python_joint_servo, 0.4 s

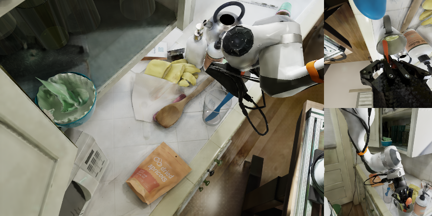R joints -26 -1 4 -148 -53 137 137, 359 -252 126, -18 -51 -84, 91 -42 6, 13. Camera 432 353 870, 17 -42 -89, -93 -36 0
arm.servo_j([-0.455, -0.015, 0.062, -2.590, -0.923, 2.399, 2.383])
arm.gripper.move(0.013)

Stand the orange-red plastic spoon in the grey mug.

arm.servo_j([-0.459, 0.001, 0.062, -2.581, -0.927, 2.405, 2.390])
arm.gripper.move(0.000)
